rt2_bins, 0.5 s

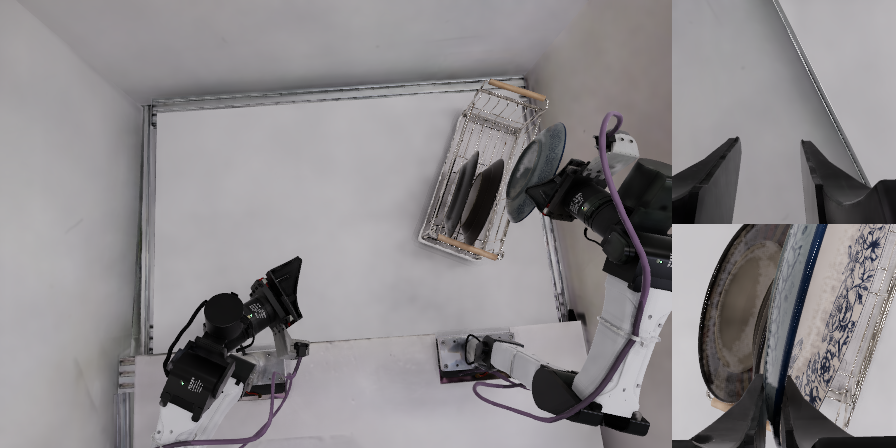R 349 -338 366, 70 12 -70, -12 -95 -29, 7. L 234 135 324, 43 -74 -51, -27 43 -86, 31. Camera 194 55 1031, 17 -1 -98, -7 -100 0

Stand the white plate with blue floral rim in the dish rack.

0 125 130 85 128 137 128 255 128 128 128 128 128 128 164
